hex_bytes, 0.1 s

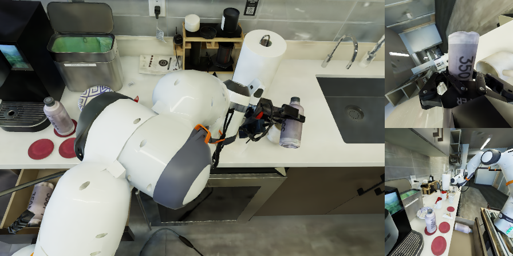R 387 679 504, 95 28 -12, -22 89 40, 65. Camera 1047, 4 82 56, 100 -5 0

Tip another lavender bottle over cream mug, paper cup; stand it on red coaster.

8027EA70D7D678593DB78
